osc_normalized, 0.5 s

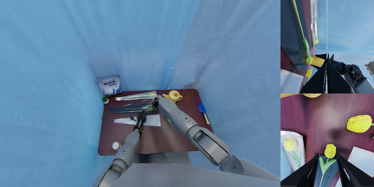R 575 -86 44, 21 -2 -98, -95 -23 -20, 50. L 513 29 81, 95 -30 9, -2 23 97, 0. Base. Head 0 60. Camera 161 59 982, 51 0 -86, 0 -100 -1

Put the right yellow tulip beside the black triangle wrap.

[-0.001, -0.071, 0.087, -0.054, -0.250, 0.517, -0.11, 0.000, 0.000, 0.000, 0.000, 0.000, 0.000, 1.00, 0.000, 0.000, 0.000, 0.000, 0.000]
